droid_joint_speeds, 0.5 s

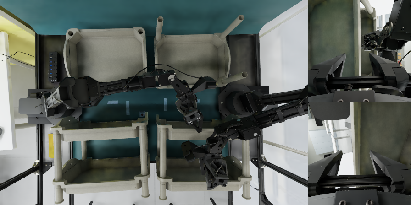R joints 22 -15 32 71 59 -7, -289 -201 277, -90 11 -43, 43 -1 -90, 58. L joints 9 41 -45 -65 71 0, -85 -170 279, -79 -49 -37, -43 1 90, 54. Camera -14 5 857, 3 -3 -100, -2 -100 3

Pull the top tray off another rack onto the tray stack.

[0.18, 0.11, 0.00, 0.12, -0.19, -0.08, 0.39, -0.10, -0.03, 0.14, -0.02, -0.13, 0.06, 0.40]
